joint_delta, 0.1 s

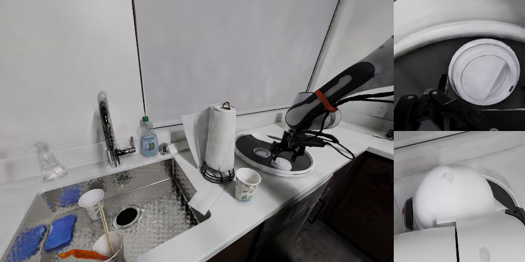R joints -4 14 -6 -132 3 147 14, 517 -97 51, 0 0 -100, 46 89 0, 88. Camera 143 555 473, 83 -36 -42, -38 -92 5

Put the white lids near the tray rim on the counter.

R501515502502503513499500
